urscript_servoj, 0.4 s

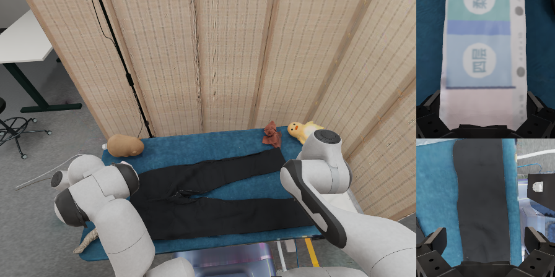R joints 0 -40 -1 -154 -1 113 46, 330 -258 307, -1 0 -100, -100 2 1, 85. L joints 26 40 19 -108 -53 141 69, 484 663 21, 29 -17 -94, -49 -87 0, 85. Camera -40 70 1098, 63 1 -78, -1 -100 -3
servoj([-0.0022, -0.6925, -0.0163, -2.6844, -0.0174, 1.9796, 0.7985]) # right
rq_move(0) # right
servoj([0.4536, 0.6973, 0.3338, -1.8834, -0.9329, 2.4534, 1.2039]) # left
rq_move(0) # left

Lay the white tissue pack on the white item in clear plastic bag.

servoj([0.0075, -0.6760, -0.0128, -2.6821, -0.0029, 1.9953, 0.8037]) # right
servoj([0.4546, 0.6980, 0.3334, -1.8808, -0.9331, 2.4534, 1.2040]) # left
rq_move(120) # left
